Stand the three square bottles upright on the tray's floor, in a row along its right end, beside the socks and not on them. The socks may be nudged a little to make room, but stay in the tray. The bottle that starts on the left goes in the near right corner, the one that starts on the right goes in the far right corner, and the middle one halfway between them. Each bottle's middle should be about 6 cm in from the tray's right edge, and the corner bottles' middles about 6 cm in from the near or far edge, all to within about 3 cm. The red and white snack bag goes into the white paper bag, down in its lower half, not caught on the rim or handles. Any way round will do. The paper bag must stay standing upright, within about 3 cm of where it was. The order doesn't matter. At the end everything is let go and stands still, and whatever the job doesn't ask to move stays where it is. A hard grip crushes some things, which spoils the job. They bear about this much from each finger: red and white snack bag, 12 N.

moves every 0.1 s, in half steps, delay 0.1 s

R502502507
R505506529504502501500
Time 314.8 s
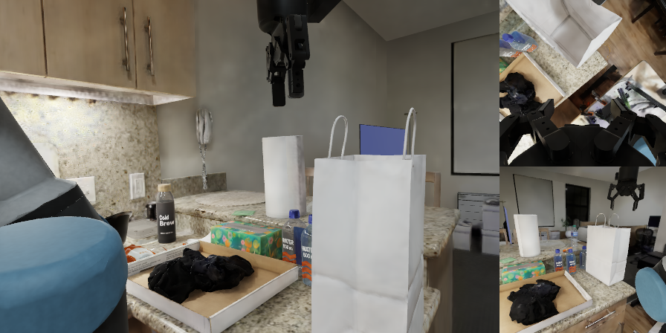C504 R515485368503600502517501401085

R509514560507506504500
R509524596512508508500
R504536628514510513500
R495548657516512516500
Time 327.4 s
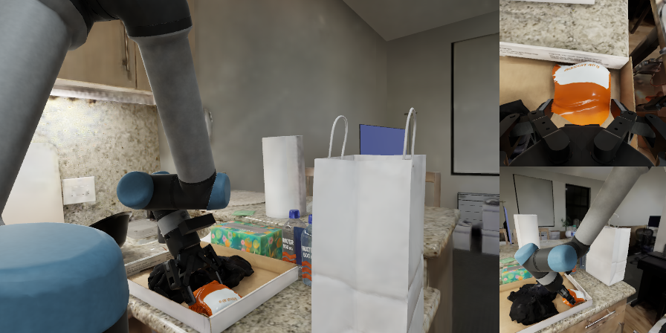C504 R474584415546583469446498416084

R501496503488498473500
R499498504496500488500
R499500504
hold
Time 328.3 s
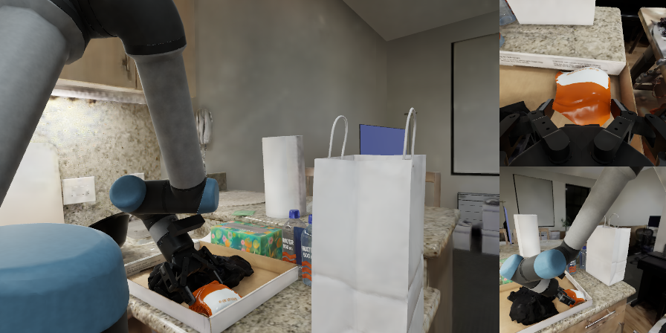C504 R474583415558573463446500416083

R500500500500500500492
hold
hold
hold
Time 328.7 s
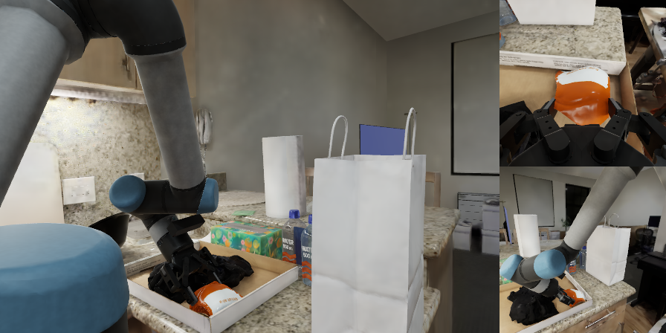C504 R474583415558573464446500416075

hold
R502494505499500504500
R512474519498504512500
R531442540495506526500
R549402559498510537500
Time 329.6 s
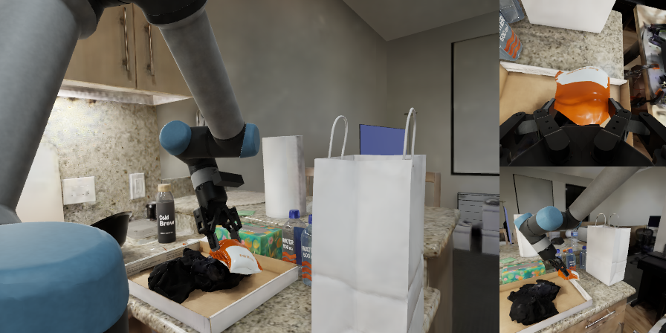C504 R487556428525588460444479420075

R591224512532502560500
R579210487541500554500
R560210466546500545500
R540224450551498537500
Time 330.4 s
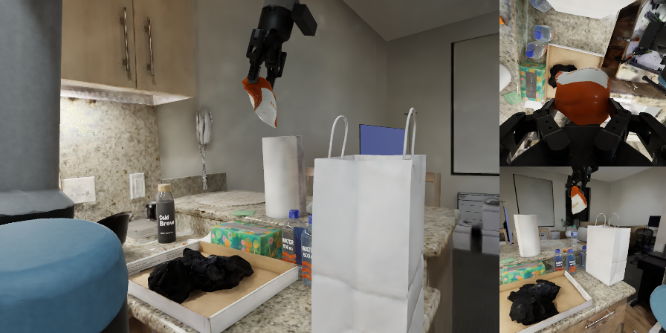C504 R506465421472596506456492411075

R495454484510500501500
R498486493
R499494496
R499494497
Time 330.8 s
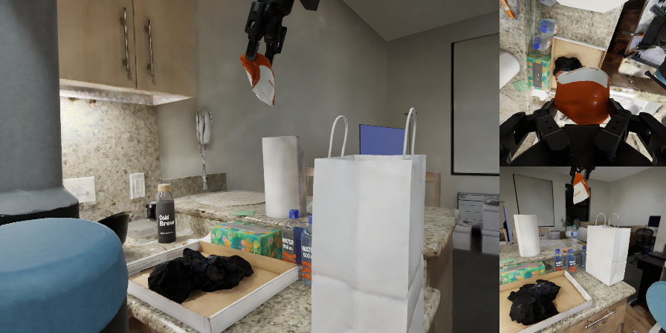C504 R506456418470595512456498410075

R499494497
R499496497
R499498497
hold
hold
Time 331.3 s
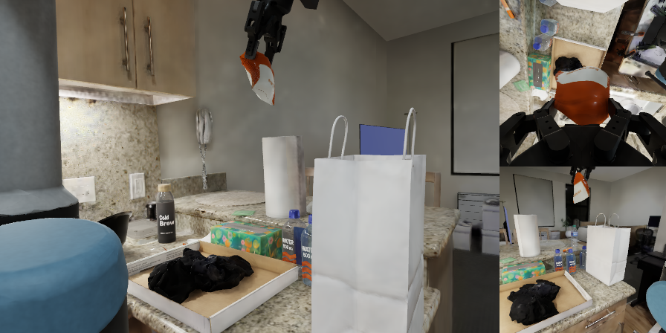C504 R506456418470595513456498410075

hold
R522502491
R580510464
R653522424499500502500
R701532383501498504500
R705534359502498505500
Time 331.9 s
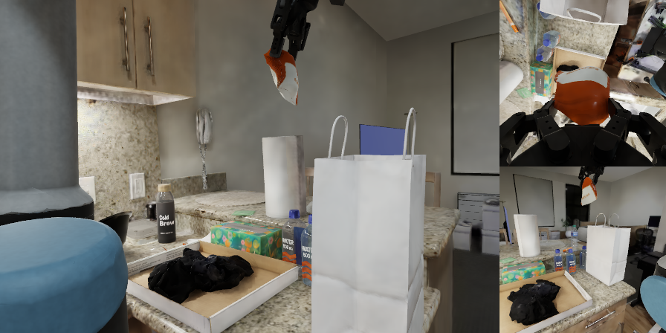C504 R523458409470594513456498410075

R671530360502498505500
R614520397
R551512450
R515506488
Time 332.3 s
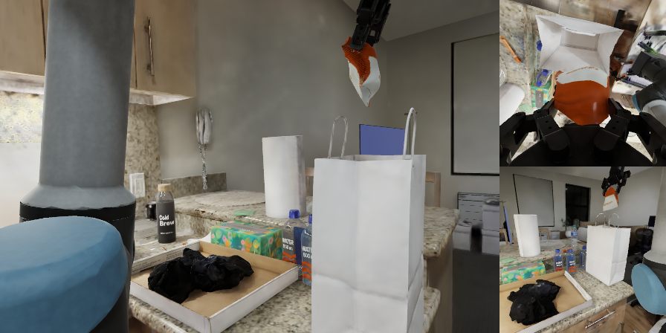C504 R551462386467593514456498410075

R502504501
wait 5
R502508501
R508528503497500497500
R513558505494502494500
R515586505489502488500
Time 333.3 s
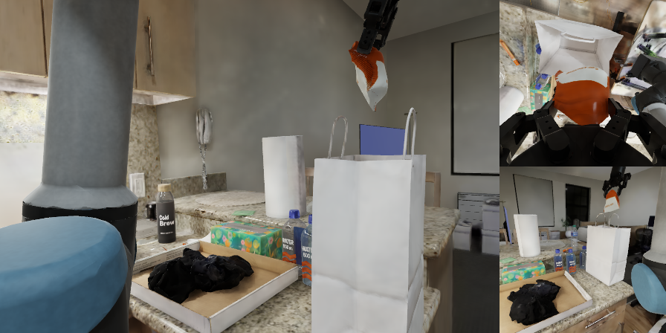C504 R553467387469594512456497410075

R513608505487502483500
R509620503484502480500
R504628501483504477500
R498628499485506476500
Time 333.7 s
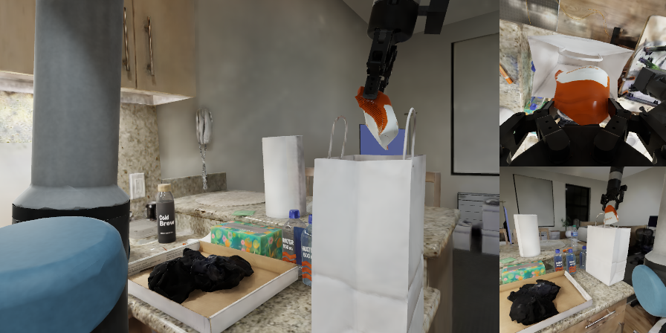C504 R556489387480598503454494411075

R491624495487506476500
R486610493489506477500
R482594492489504482500
R482570492493504485500
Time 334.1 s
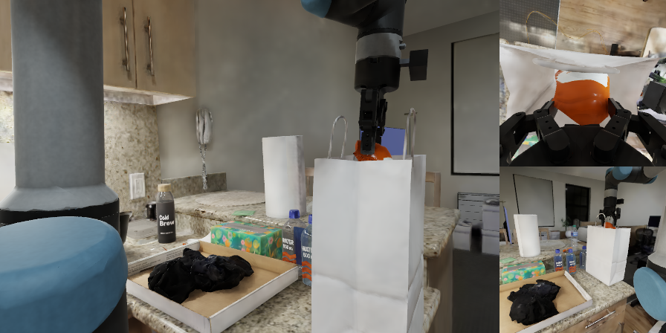C504 R554510386494600496451493413075

R487542494497502490500
R492516497
R496502499
R496498499
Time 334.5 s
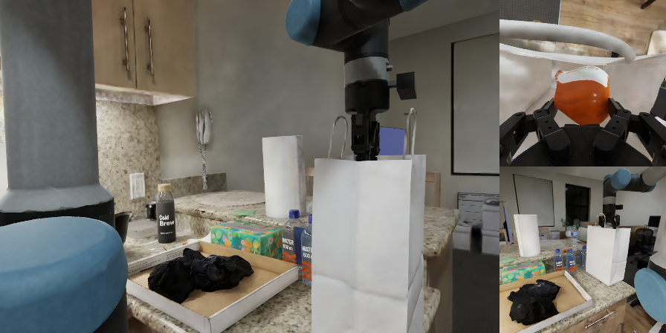C504 R553516386498600494450494414075

hold
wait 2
R501528503501504503500
R504600506502514507500
R499686504504524514500
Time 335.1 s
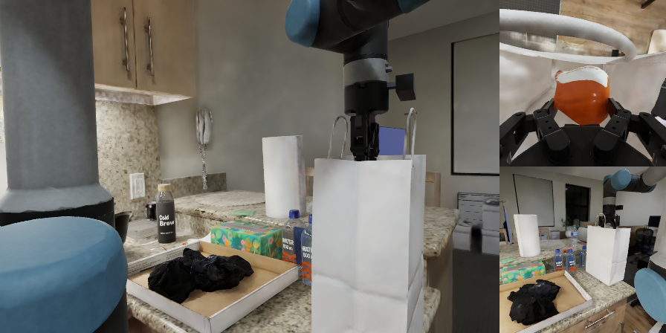C504 R553519386497600495448494415075

R482734496504530518500
R467722486504530520500
R467656486501522515500
R482574492502510507500
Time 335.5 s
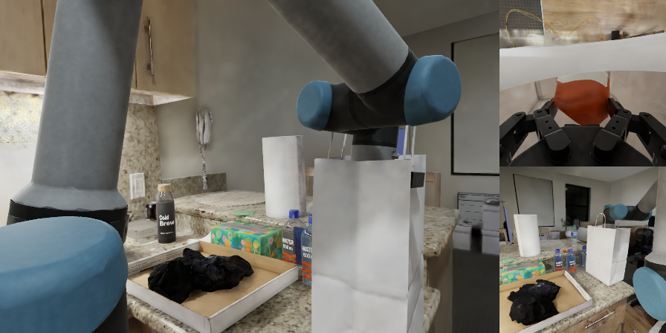C504 R548560385485599499434489425075

R495520496
hold
hold
hold
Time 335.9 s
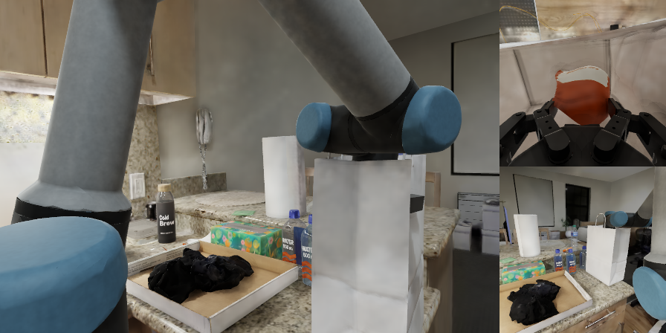C504 R548562385485599499434489426075

hold
hold
R500502500499500502510
R500502500499500502510
R502500501500500500509
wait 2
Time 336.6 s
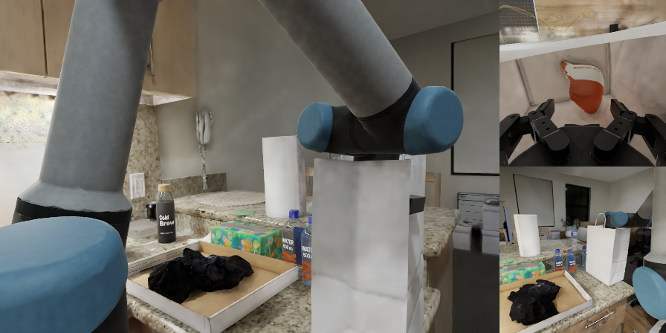C504 R548562385484599499434489426085

hold
hold
R508478503499500497500
R524422510499500491500
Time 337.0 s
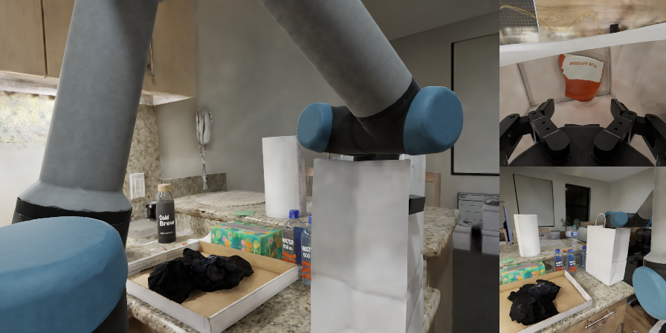C504 R548562385485599499434489426085

R538344517498500480500
R538268517500500470500
R520218509502498465500
R491200495502500463500
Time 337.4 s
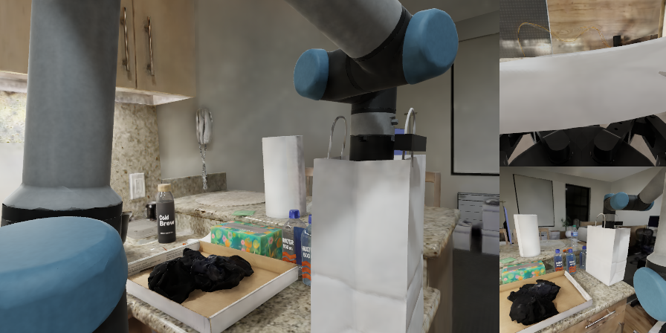C504 R554525387500600499433499426085

R464216481503500467500
R450268472503502473500
R457348477502500482500
R476432490501500490500
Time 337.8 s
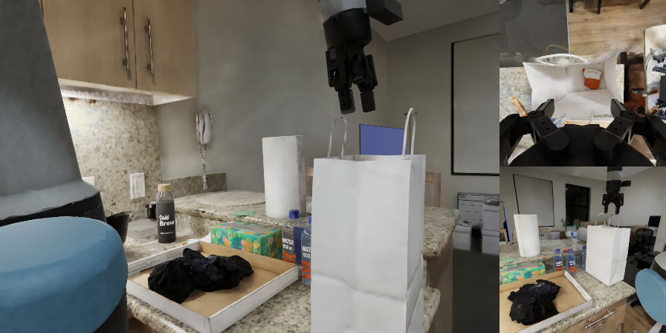C504 R547482383517598500434512426085

R492480499
hold
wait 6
R500504523
R495514587502498505500
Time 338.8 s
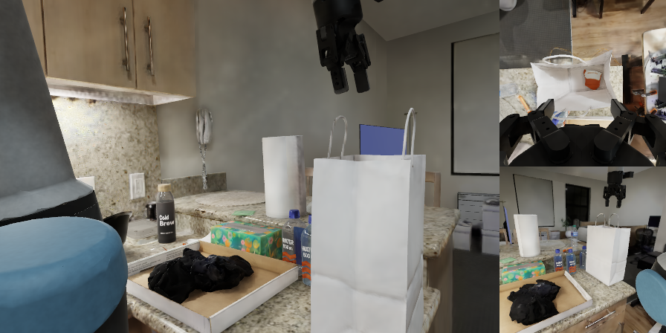C504 R546479383519598501434513426085

R479534671503498510500
R453556735504496514500
R421574754502498513500
R407578728501498511500
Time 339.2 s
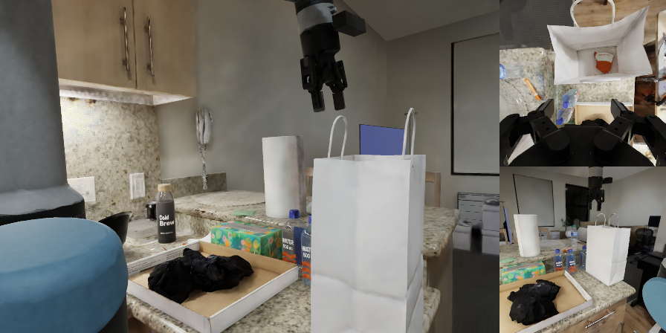C504 R541486414513599503434511425085

R422560657499498508500
R460534573
R490512518
R500506500
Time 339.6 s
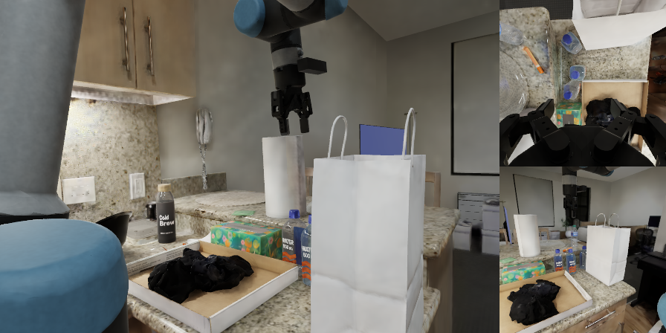C504 R529494439509600503435508425085

R502504501
R502504501
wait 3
R505526516
R511584555498500506500
R515658598497498509500
R510710618495498513500
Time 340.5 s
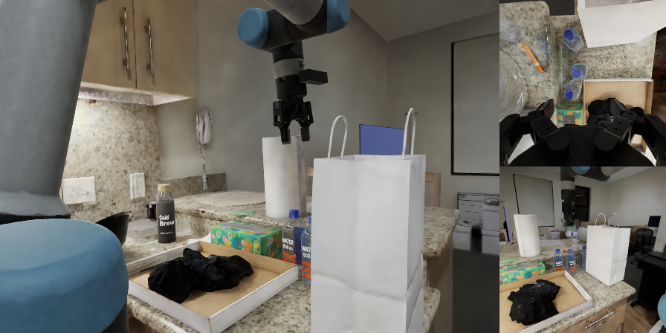C504 R531508448506600502435505424085

R499712608496496511500
R492656571497498509500
R493574533
R497518509
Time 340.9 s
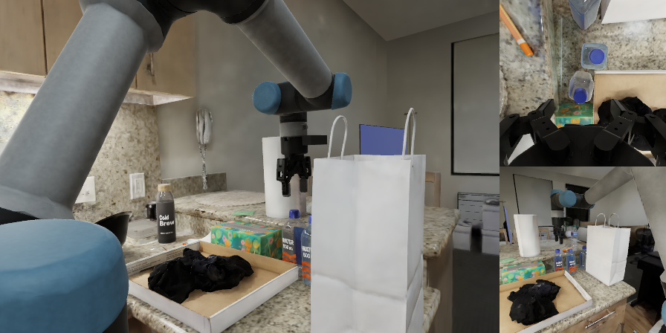C504 R531538462500600500436500423085

R499498504
R499498504
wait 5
R499528502
R496578505
R496598505
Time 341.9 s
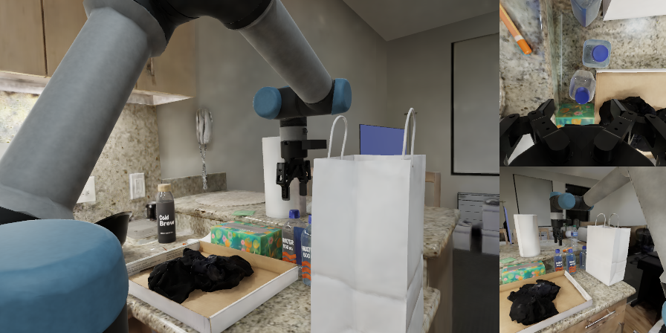C504 R531540463500600500436500423085

R497564503
R498522499
hold
hold
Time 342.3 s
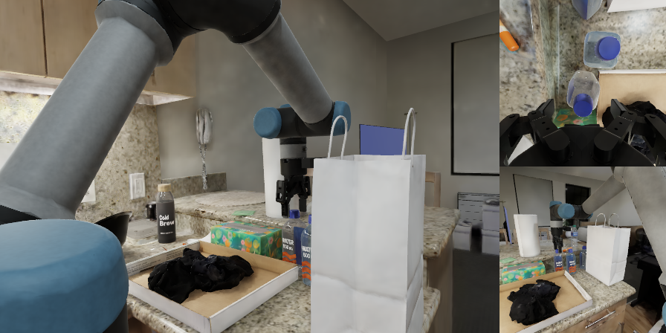C504 R530551464500600500436500423085

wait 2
R500500500500500500460
R500500500500500500460
R500500500500500500460
R500500500500500500460
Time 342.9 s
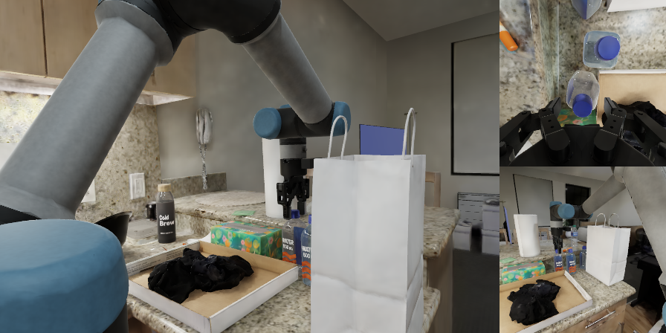C504 R530551464500600500436500423057

R500500500500500500461
R500500500500500500471
R500500500500500500481
R500500500500500500481
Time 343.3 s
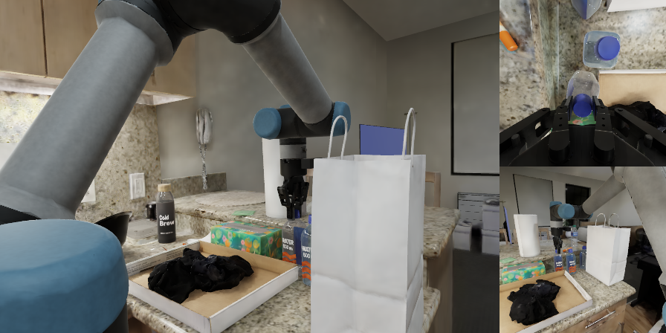C504 R530551464500600500436500423029

R500468500500500500481
R500406500
R500378500
R500414500
R502468501
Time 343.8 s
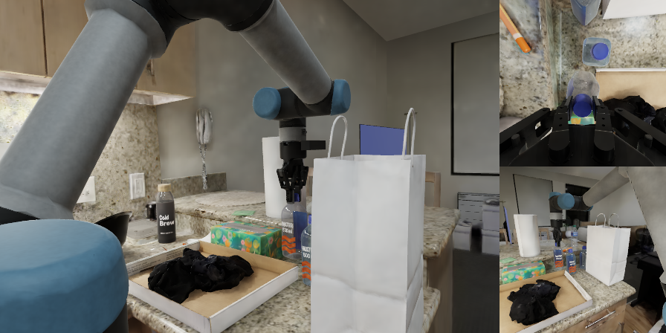C504 R530536463500600499436499423029

R502490501
R502490501
R502492501
R502492501
R502492501
R500494500
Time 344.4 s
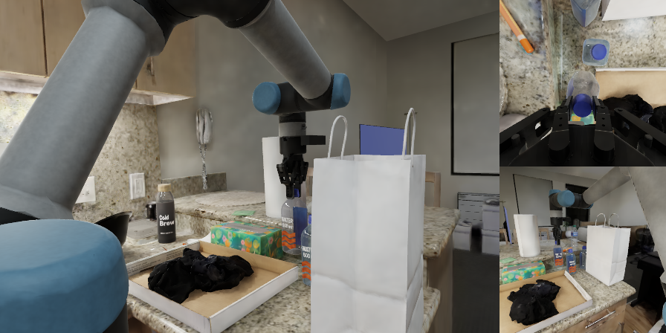C504 R530535463500600500436500423029

R500496500
hold
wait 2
R492496493
R467488474
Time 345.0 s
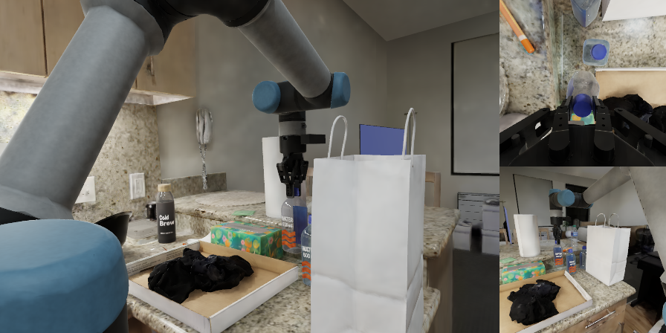C504 R530535463500600500436500423029

R432480445
R398474416
R373474389
R359482369
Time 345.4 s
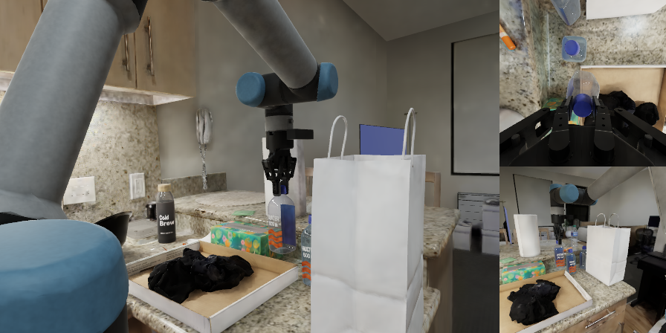C504 R517531452500600500436500423029

R354494352
R359508350
R371518354
R391526369
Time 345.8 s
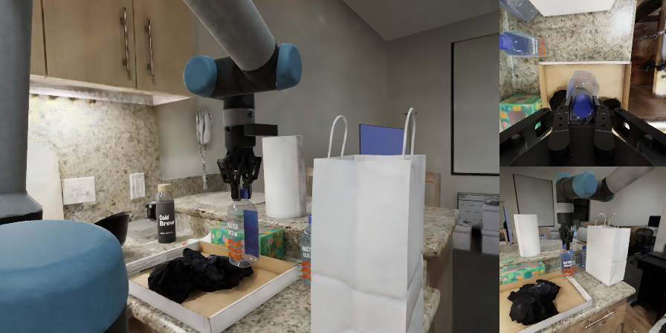C504 R491530426500600500436500423029

R416526395
R449520434
R476512471
R494506494
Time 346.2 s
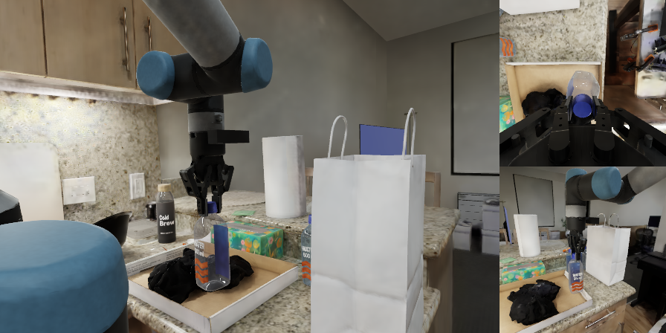C504 R477534408500600500436500423029

R498504499
R498504499
R498504499
R498504499
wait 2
R499534502
R499590502
R499612497
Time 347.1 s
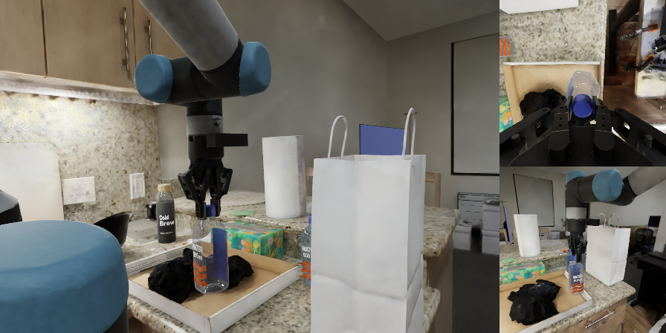C504 R477540409500600500436500423029

R499572496
R501522498
hold
hold
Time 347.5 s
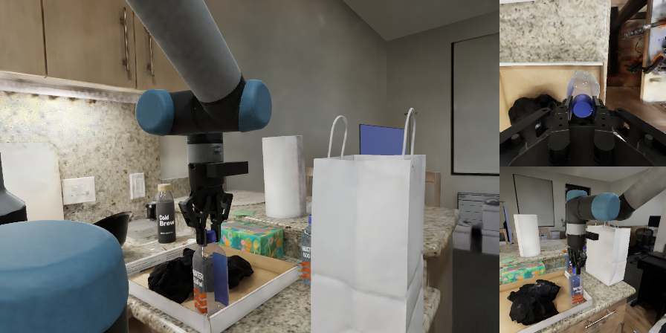C504 R477549408500600500436500423029

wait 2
R502500501500500500529
R500500500500500500529
R500488500500500500529
R500476500500500500518
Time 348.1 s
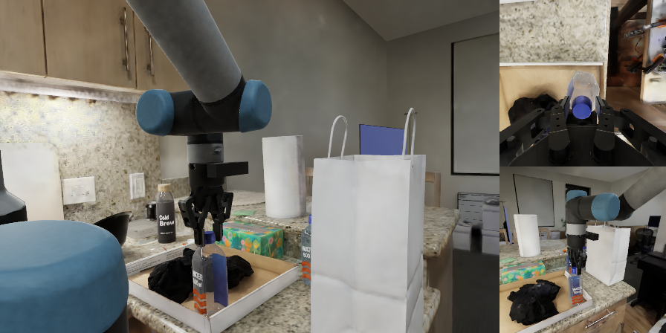C504 R477549408500600500436500423053

R502466501500500500505
R502464501
R502464501
R500468500
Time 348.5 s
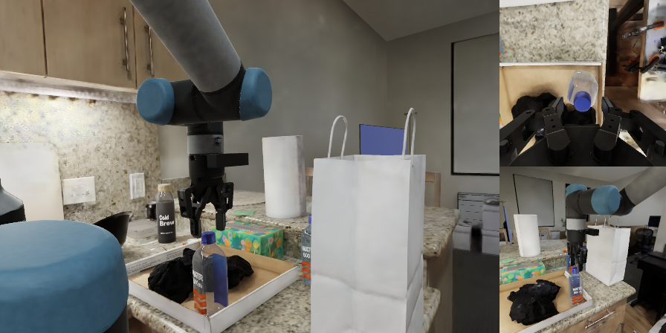C504 R477544408500600499436499423058

R500480500
R499490502
R499494502
R500496500
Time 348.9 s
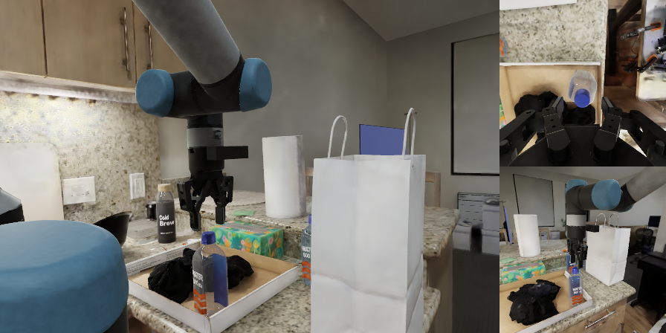C504 R477541408500600500436500423058

R500496500
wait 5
R508498507
R529492525497504497500
R563484549492508493500
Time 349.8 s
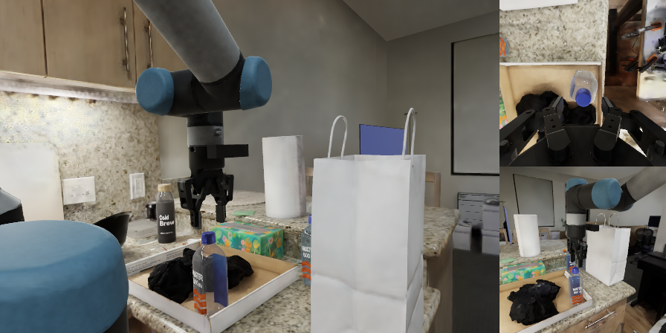C504 R478540409500600500436500423058

R595478573487514489500
R622478589483516488500
R639482599482518485500
R651490601480518485500
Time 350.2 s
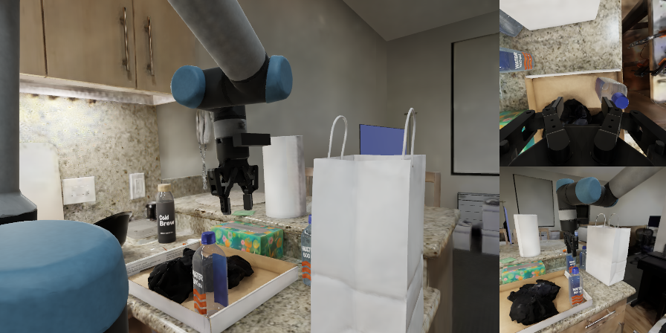C504 R499535425508599490429499430058

R655498598481520483500
R652508588482518483500
R639514575484516484500
R619520560485514488500
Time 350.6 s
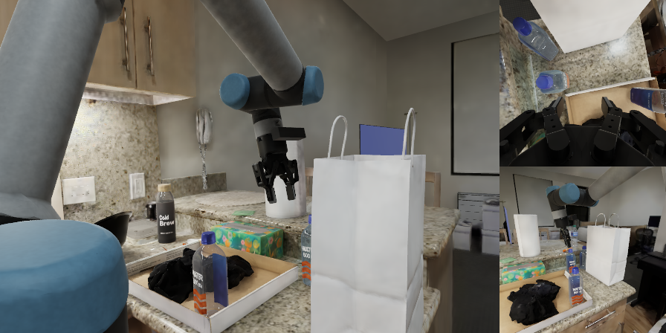C504 R526535442517596478421500438058

R593520545488512492500
R559516527491508495500
R526510509
R508508501
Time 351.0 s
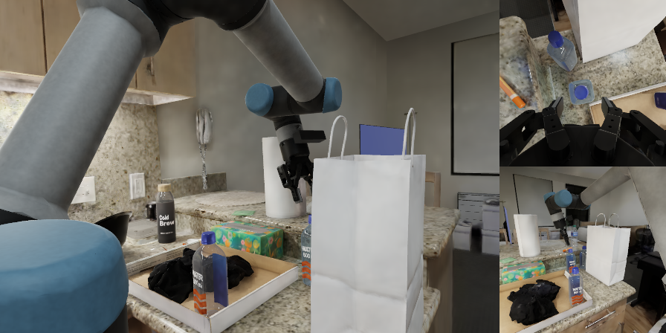C504 R538537448520594472418500443058

R503508499
R503506499
R503506499
R503506499
R503506499
hold
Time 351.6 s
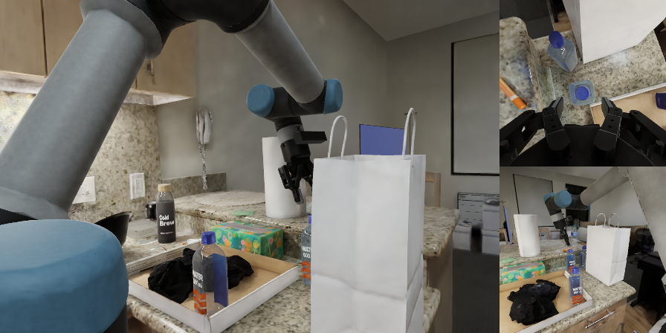C504 R538537448519594472418500443058

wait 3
R507526492
R517574476
R519592469
R512560479
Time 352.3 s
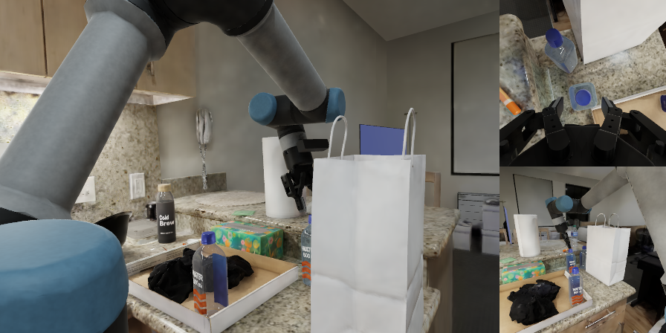C504 R540545446519594472418500443058

R502516494
hold
hold
hold
R499500502500498500460
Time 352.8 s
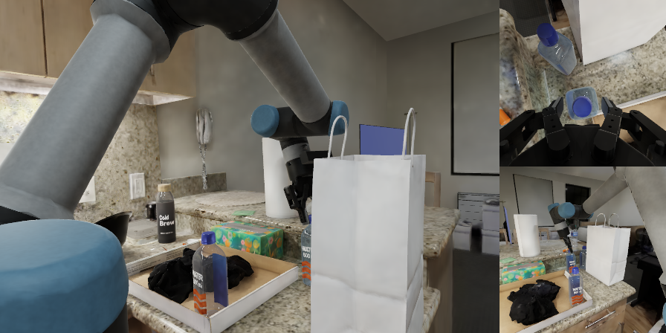C504 R541550444519594472418500443058

R500500500500498500460
R500500500500498500460
R498500499500500500471
R497500501500500500481
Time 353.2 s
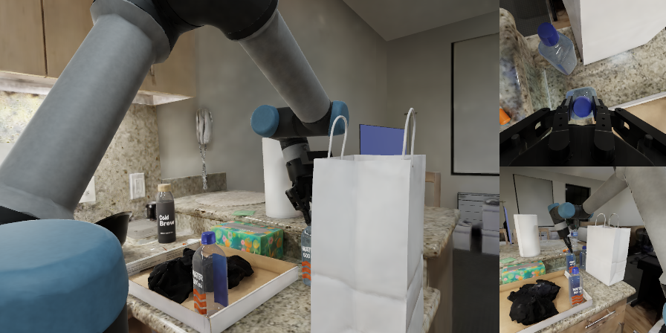C504 R541550444519594472418500443029

R498500499500500500481
R499466502500500500481
R499404502
R500378500
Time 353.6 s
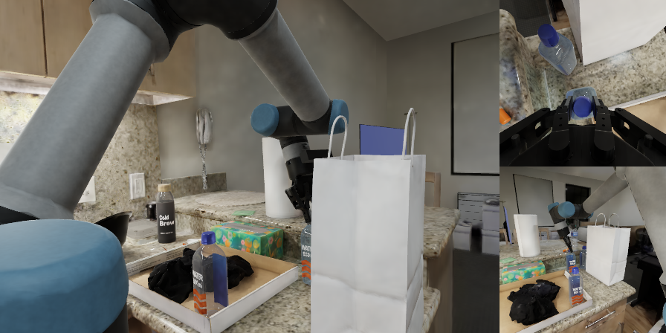C504 R541544444519594471418499443029

R500416500
R500470500
R499494502
R499494502
